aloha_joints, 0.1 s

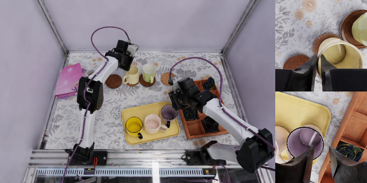R joints 30 71 54 -40 0 0, 252 -159 138, 49 27 -83, 50 -87 1, 32. L joints -19 130 115 -38 8 10, 525 105 106, 52 -32 -79, -54 -84 -2, 8. Camera -177 38 976, 52 1 -86, 0 -100 -1
[-0.323, 2.275, 2.014, -0.671, 0.135, 0.174, 0.09, 0.520, 1.242, 0.948, -0.691, 0.003, 0.006, 0.37]

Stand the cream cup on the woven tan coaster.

[-0.323, 2.276, 2.014, -0.668, 0.136, 0.176, 0.00, 0.520, 1.242, 0.948, -0.691, 0.003, 0.006, 0.37]
